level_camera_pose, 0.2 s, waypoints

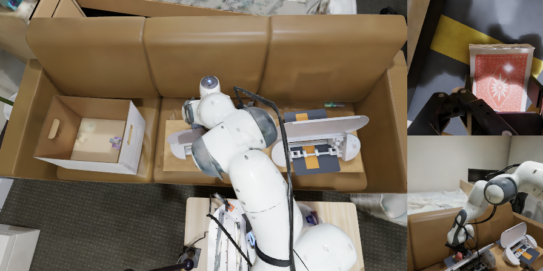R -8 1133 433, 1 100 0, -51 0 86, 66. Camera 1242, -4 96 26, 100 4 0
R498783358501600500449500586066

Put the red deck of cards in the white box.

R498777358501600500449501586026
